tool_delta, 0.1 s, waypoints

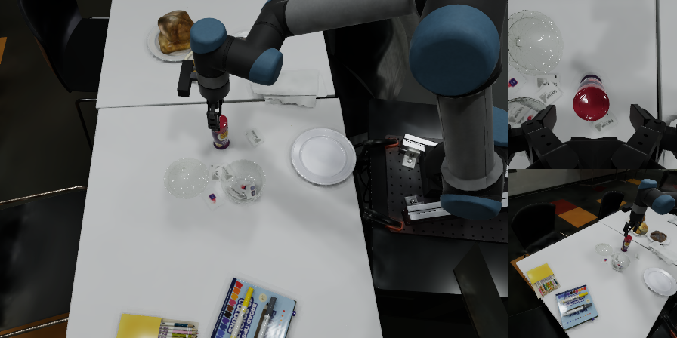R -94 911 631, 0 100 0, 7 0 100, 85. Camera 1060, 0 89 46, 100 0 0

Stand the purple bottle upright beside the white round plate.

R500498522500500500499
